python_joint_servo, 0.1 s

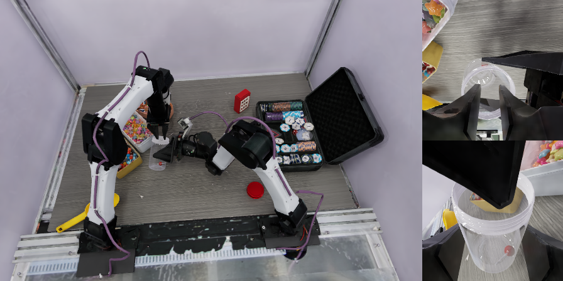R joints 45 130 54 77 -28 44, 293 134 79, 29 96 2, 69 -20 -70, 64. L joints -26 129 123 -88 1 -21, 341 124 122, -7 1 -100, -8 -100 -1, 24. Camera -194 -40 894, 54 -2 -84, -7 -100 -2
right.servo_j([0.784, 2.265, 0.934, 1.344, -0.482, 0.772])
right.gripper.move(0.064)
left.servo_j([-0.458, 2.250, 2.149, -1.529, 0.013, -0.374])
left.gripper.move(0.024)

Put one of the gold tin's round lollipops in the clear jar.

right.gripper.move(0.022)
left.servo_j([-0.452, 2.188, 2.225, -1.460, -0.056, -0.338])
